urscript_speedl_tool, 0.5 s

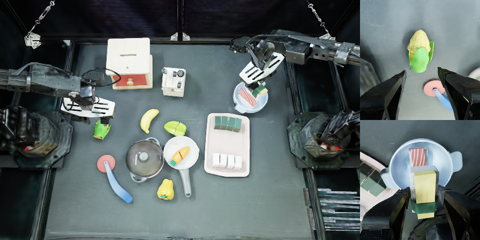R 257 783 464, 2 100 -1, 80 -1 60, 39. L -262 813 342, 0 100 1, 99 0 -11, 46. Camera 900, 1 92 40, 100 -1 0

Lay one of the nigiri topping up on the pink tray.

speedl(in_tool([-0.002, -0.087, 0.011, 0.01, 0.01, 0.36]), a=5) # right
rq_move(138) # right
speedl(in_tool([0.000, 0.000, 0.000, 0.00, 0.00, 0.00]), a=5) # left
rq_move(57) # left
